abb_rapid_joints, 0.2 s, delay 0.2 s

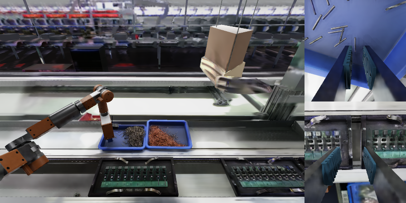R joints 134 -47 -58 -91 21 137 -34, 394 -682 111, 26 0 -96, 0 -100 0, 33. L joints -150 -85 146 -67 -50 102 21, 607 225 33, 0 0 -100, -93 -36 0, 14. Torso joints 65. Base. Camera 53 2 607, 85 -1 -53, -1 -100 0
T_ROB_R: MoveAbsJ [134.0,-47.2,-58.1,-90.6,21.5,136.7,-33.8], vmax, fine, tool0;
T_ROB_R: g_MoveTo 33.3;
T_ROB_L: MoveAbsJ [-149.8,-84.7,145.8,-66.8,-49.5,102.5,21.1], vmax, fine, tool0;
T_ROB_L: g_MoveTo 14.2;
Set_torso [65.1];
Set_base [0.0,0.0,0.0];

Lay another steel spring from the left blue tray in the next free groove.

T_ROB_R: g_MoveTo 33.5;
T_ROB_L: MoveAbsJ [-148.2,-85.9,142.9,-66.6,-46.1,103.8,22.5], vmax, fine, tool0;
T_ROB_L: g_MoveTo 13.9;
